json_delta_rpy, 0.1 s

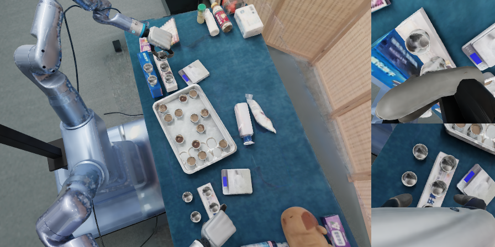R 366 -358 138, -2 34 -94, 88 46 14, 70, tips -14 87 125, -25 147 142, -31 77 83, -45 60 77, -63 68 61. L 374 374 119, -15 -30 -94, 89 -45 0, 39, tips 13 93 120, 28 129 139, 32 74 89, 50 64 80, 65 80 68. Camera 286 -269 1062, 9 29 -95, 95 -30 0

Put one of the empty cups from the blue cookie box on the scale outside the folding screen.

{"right": {"position": {"x": 1.8, "y": 2.3, "z": -4.0}, "rotation": {"roll": 0.0, "pitch": 0.6, "yaw": 1.0}}, "left": {"position": {"x": 12.0, "y": -5.7, "z": -3.9}, "rotation": {"roll": -0.3, "pitch": 0.3, "yaw": 1.0}, "grip": 0.22}}
